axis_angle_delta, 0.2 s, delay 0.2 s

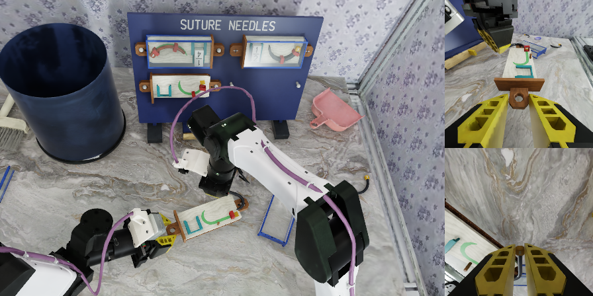R 348 -80 74, 3 2 -100, 94 -34 2, 11. L 244 29 60, 34 -87 -34, -93 -37 1, 28. Camera -1 2 841, 51 -11 -85, -4 -99 11

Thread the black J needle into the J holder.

right position: -0.4 -0.2 -0.2; rotation: -0.50 0.86 -0.06 1.5; gripper: 0.0
left position: 0.0 0.0 -0.2; rotation: 0.98 0.05 -0.18 0.5; gripper: 1.4
